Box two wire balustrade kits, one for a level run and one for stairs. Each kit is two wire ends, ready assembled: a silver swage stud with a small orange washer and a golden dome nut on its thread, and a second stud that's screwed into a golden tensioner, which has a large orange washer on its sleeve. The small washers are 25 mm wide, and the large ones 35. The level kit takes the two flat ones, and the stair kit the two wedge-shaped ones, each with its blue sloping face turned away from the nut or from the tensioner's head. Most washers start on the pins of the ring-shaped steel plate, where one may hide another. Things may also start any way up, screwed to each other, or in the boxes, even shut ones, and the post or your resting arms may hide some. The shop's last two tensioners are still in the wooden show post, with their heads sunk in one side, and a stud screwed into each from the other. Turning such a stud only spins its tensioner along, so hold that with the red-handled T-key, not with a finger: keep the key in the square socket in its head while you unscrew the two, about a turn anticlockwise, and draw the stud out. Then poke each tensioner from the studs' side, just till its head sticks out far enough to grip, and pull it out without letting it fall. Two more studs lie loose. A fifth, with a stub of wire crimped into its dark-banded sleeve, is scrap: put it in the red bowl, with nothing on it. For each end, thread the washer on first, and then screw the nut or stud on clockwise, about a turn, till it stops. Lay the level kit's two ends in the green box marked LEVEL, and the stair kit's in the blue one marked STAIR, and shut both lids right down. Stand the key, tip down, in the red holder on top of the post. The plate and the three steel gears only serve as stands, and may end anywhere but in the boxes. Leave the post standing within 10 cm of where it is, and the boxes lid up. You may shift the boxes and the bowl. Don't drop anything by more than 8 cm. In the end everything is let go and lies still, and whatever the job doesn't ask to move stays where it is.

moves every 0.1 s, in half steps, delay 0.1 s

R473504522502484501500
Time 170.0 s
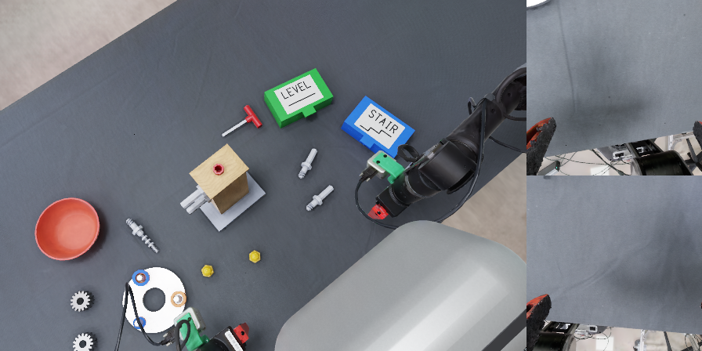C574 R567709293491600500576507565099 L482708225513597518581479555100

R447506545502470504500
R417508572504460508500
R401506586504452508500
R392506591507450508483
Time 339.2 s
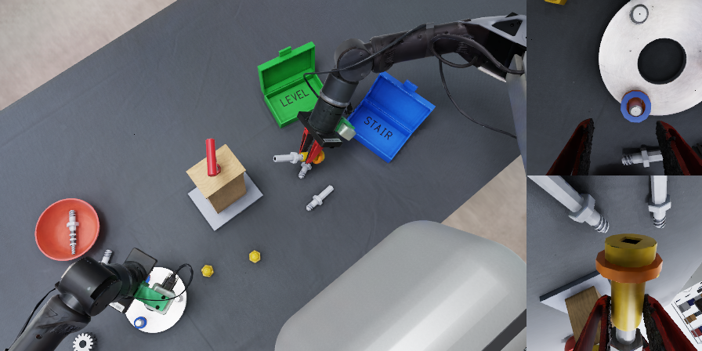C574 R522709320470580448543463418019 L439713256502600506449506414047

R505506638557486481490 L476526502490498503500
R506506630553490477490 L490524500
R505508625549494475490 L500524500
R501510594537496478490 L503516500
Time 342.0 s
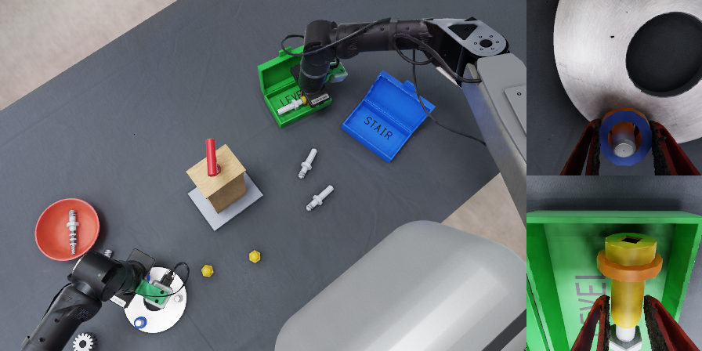C574 R526728362498600499546500411025 L434730256500600500452500413035

L502500501501500498488
L502500501501500498488
L499500502500498500488
L499500502
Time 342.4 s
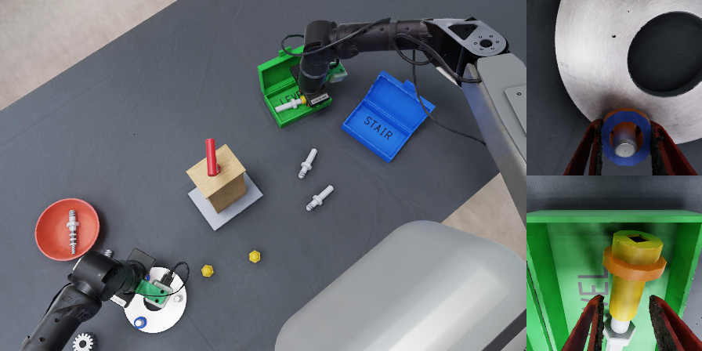C574 R526728362498600499546500411028 L434730256500600500452500412034

hold
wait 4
L500478497
L498458496
L497444500
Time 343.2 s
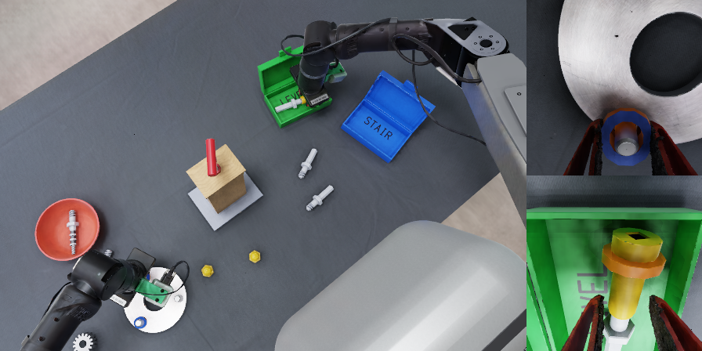C574 R526728362498600499546500411028 L435729257500600500452500412034

L492442501
L493464500
L493482500
L495494496
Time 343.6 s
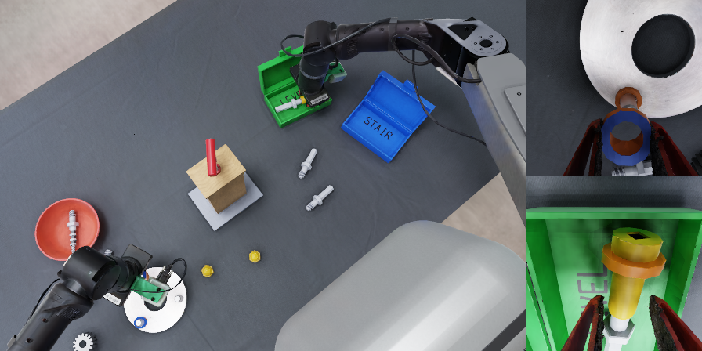C574 R525728362498600499546500411028 L435721258500600501452501412034

L498496496
L498496496
L497496498
L497496498
hold
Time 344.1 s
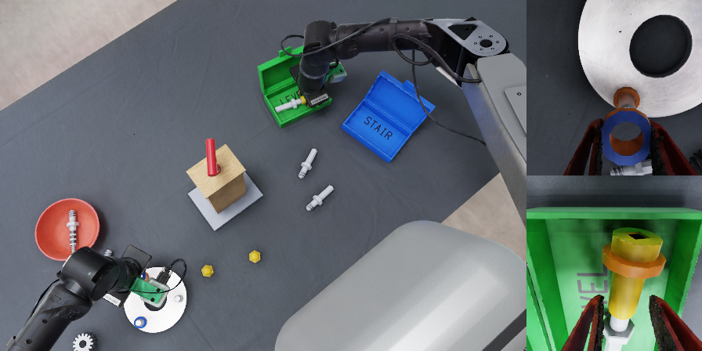C574 R525728362498600499546500411028 L434721257500600501452501412034

hold
hold
hold
R503470500
R503440500
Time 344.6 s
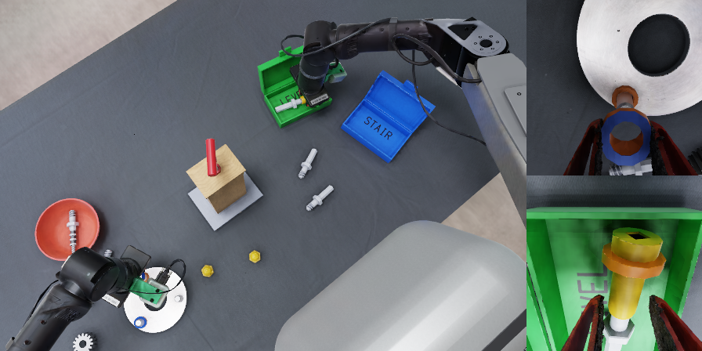C574 R525728361497600499546500411028 L434720257500600501452501412034

R497430500509478517500
R490436500520454536500
R494458488526442545500
R503472480529442548500
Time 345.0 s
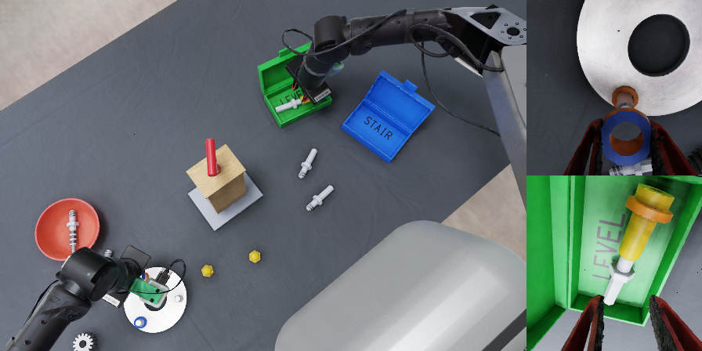C574 R520716359480598505564518426028 L434720257500600501452501412034

R502484468530442546513
R499492462533440543513
R494496458536442542507
R490498454537442544500
